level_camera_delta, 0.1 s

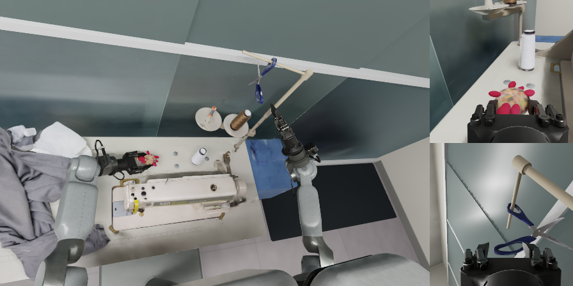R 439 592 489, -72 -52 46, 13 55 82, 62. L 79 1040 421, 81 41 42, 46 2 -89, 49. Camera 1092, 31 84 45, 94 -35 0

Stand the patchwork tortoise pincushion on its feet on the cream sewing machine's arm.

R500500500500500500501 L503478501512512508457
